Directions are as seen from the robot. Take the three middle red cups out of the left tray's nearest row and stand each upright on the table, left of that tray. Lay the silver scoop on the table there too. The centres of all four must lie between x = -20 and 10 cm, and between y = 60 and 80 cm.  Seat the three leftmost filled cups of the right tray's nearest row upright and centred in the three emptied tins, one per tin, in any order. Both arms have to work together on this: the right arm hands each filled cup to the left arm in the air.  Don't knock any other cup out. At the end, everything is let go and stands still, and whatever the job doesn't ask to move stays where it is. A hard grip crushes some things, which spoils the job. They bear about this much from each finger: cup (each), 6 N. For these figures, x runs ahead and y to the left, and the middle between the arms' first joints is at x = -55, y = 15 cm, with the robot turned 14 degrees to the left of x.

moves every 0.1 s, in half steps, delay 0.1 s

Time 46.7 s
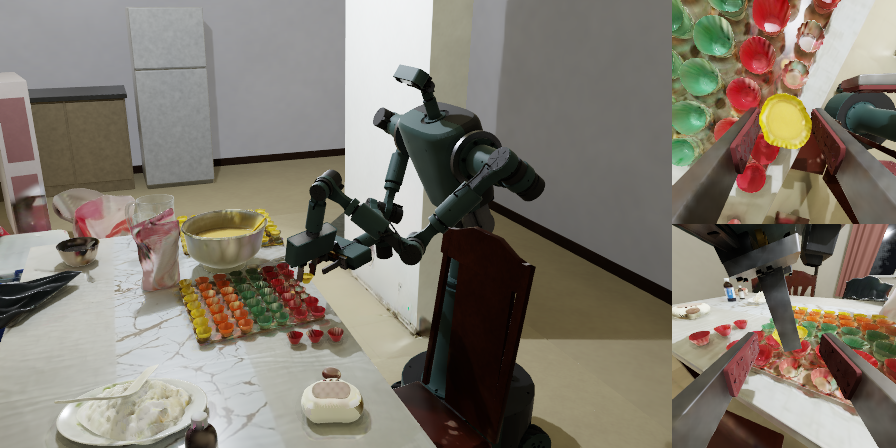C520 R487683656430514430429500571048e538679781 L480688650485596524571494570038e553658628

hold
R482506524500506500500e502506511
R438518591498526496500e511522540
R388534681497552490500e524538572
R360548769497574490500e537544602
R368550837499586494500e549542620
R436528703501550498500e532522571
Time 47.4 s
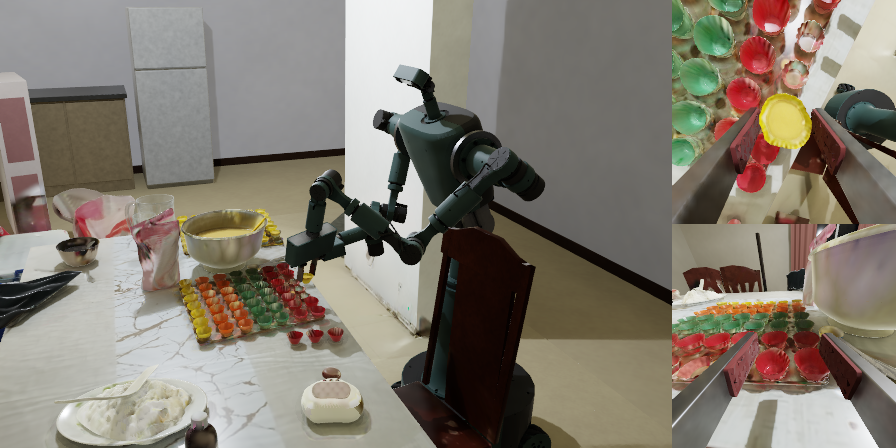C520 R463691702408517466466505594048e543686796 L480688650485596524571494570038e553658628

R458516710504550501500e531514570
R458504801506570505500e547514599
R477500800508568506500e547508599
R498492679506540505500e528502560
R503494567503514502500e512500524
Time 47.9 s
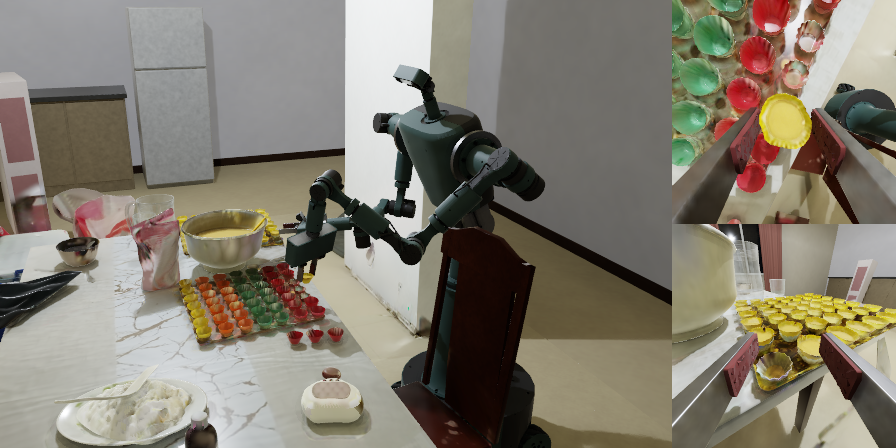C520 R452694769403515520521500598048e553690818 L480688650485596524571494570038e553658628

R502500511
hold
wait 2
R494504501 L500506500500492500500
R489510502 L497514500500484500500
R489514502 L497520500500478500500
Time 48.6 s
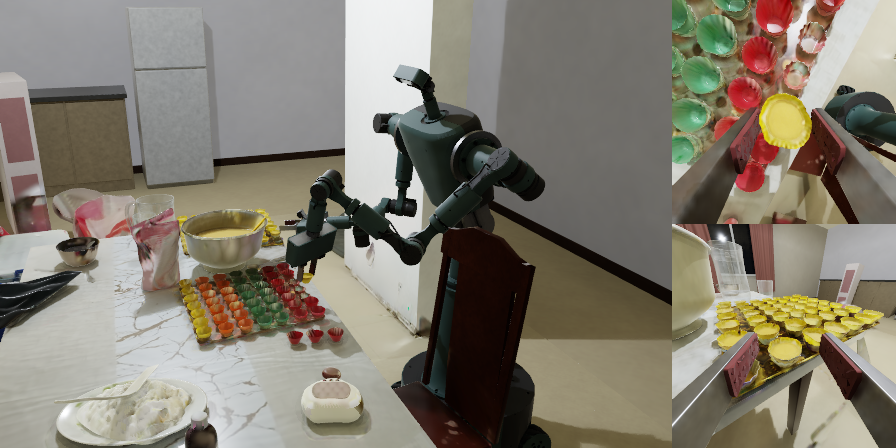C520 R452694774404514524524499597048e554690821 L480688650484596523568494573038e553659629

R489512502 L498520499500472500500
R489512502 L500522500500472500500
R490512503 L500524500500472500500
R488512503 L498522499500474500500
R486512502 L499520502500480500500
